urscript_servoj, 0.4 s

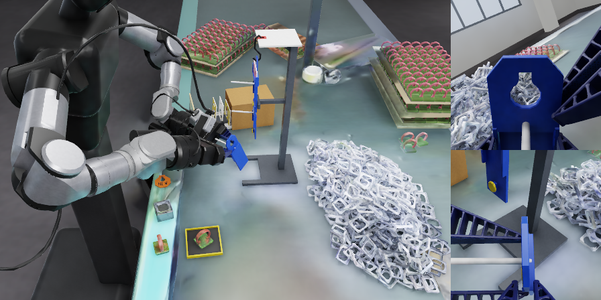R joints -25 -80 48 -128 -4 13 -36, 405 -128 226, 65 64 -41, 73 -67 11, 13. L joints -54 32 -93 -96 -65 57 -10, 423 -101 207, 76 -65 4, -60 -72 -35, 44. Camera 384 -1032 962, 1 78 -63, 100 -2 -1
servoj([-0.4422, -1.4022, 0.8388, -2.2365, -0.0653, 0.2328, -0.6299]) # right
rq_move(223) # right
servoj([-0.9422, 0.5501, -1.6162, -1.6802, -1.1340, 1.0014, -0.1810]) # left
rq_move(147) # left

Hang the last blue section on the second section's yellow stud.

servoj([-0.3148, -1.4704, 0.7343, -2.2914, -0.0251, 0.1978, -0.5895]) # right
rq_move(222) # right
rq_move(179) # left
